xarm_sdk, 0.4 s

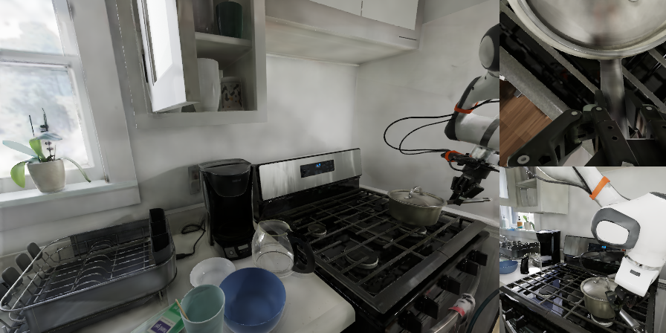R 297 -424 130, 23 21 -95, 66 -76 0, 25. Camera 53 673 481, 85 -48 -23, -50 -86 -4
arm.set_servo_cartesian([296.5, -423.6, 129.8, -179.9, -18.2, 40.9])
arm.set_gripper_position(242)

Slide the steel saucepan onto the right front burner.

arm.set_servo_cartesian([295.7, -432.3, 126.8, -179.8, -18.2, 40.7])
arm.set_gripper_position(1)
